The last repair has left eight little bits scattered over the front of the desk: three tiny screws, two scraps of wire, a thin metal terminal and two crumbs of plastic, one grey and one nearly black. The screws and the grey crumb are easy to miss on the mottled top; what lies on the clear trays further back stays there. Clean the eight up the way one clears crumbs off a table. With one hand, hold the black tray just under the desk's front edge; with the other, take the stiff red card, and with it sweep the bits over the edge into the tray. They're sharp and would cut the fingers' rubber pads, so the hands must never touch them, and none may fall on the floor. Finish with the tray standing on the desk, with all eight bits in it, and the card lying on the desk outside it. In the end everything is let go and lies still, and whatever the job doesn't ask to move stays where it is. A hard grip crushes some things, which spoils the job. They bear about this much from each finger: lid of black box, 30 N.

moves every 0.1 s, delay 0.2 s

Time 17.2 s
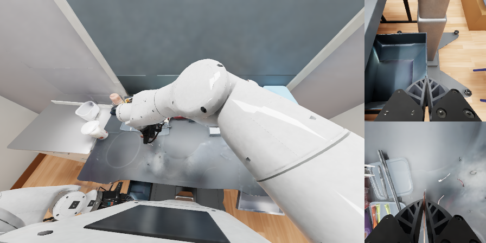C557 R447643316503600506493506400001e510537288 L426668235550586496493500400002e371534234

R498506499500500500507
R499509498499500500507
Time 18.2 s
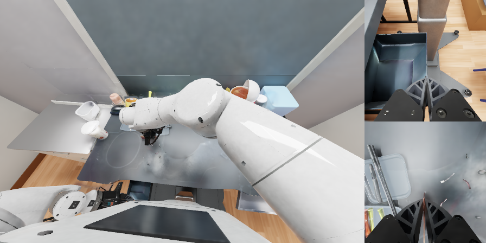C557 R447648316502600506493506400001e510543286 L426668235550586496493500400002e371534234

hold
R499500495499500500507
R499500491
R499500482
R499500477499500500500
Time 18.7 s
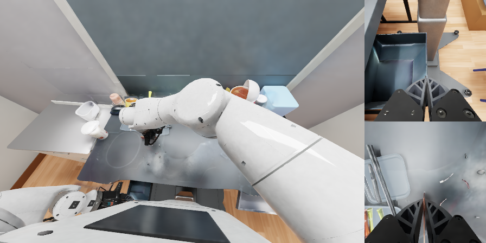C557 R447648315502600505493505400001e511543286 L426668235550586496493500400002e371534234

R498500470497500500500
R499500468
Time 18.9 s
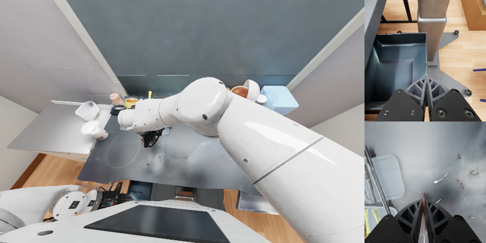C557 R446648310502600505492505400001e512543287 L426668235550586496493500400002e371534234

R499500469499499499500
R499501468498500500500
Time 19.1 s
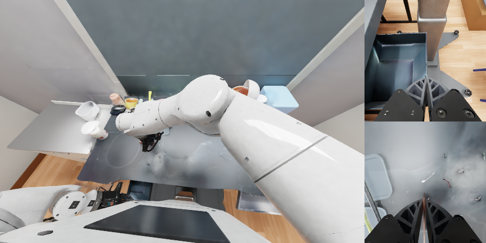C557 R446648304502600503492503400001e512542287 L426668235550586496493500400002e371534234

R499501468
R499500465498500500500
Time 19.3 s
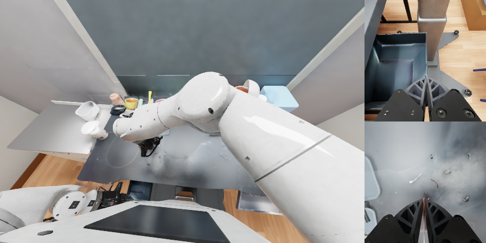C557 R446648298502600502491502400001e512541288 L426668235550586496493500400002e371534234

R498500464497499500500e495495498
R497500466497500500500e493495497
